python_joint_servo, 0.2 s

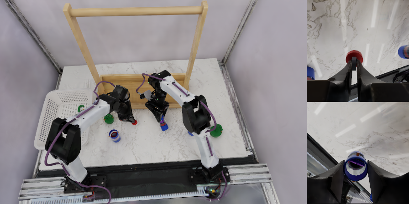R joints 28 131 116 -85 -22 -24, 302 -84 88, -33 26 -91, 71 -57 -42, 40. L joints -30 105 74 -40 13 -36, 305 67 78, 18 -35 -92, 5 -93 37, 7. Camera -105 -36 965, 50 -2 -87, -6 -100 -1
right.servo_j([0.485, 2.290, 2.019, -1.488, -0.377, -0.428])
right.gripper.move(0.040)
left.servo_j([-0.517, 1.829, 1.299, -0.692, 0.222, -0.633])
left.gripper.move(0.007)

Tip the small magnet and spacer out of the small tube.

right.servo_j([0.490, 2.274, 1.944, -1.467, -0.374, -0.429])
right.gripper.move(0.000)
left.gripper.move(0.000)
